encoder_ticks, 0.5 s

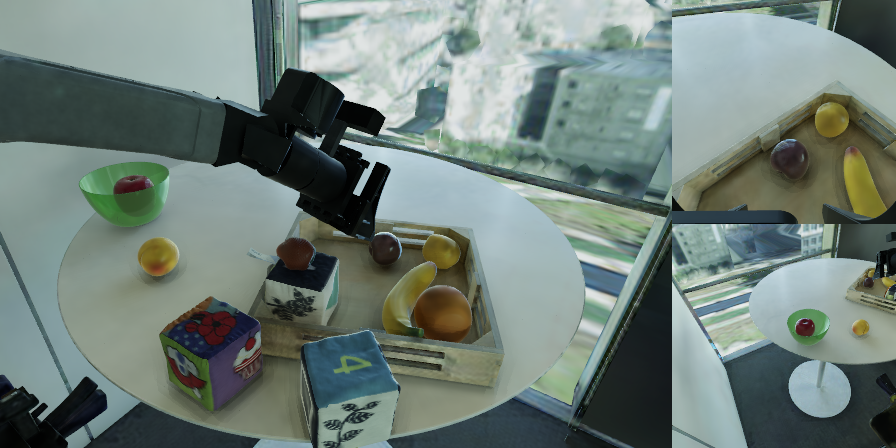R joints -13 131 112 -16 -1 0, 604 -139 96, 80 -17 -58, -21 -98 0, 66. Camera 156 -405 402, 72 47 -50, 56 -83 3
1899,3543,3325,1866,2040,2045,66

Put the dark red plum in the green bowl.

1894,3539,3320,1889,2049,2046,66
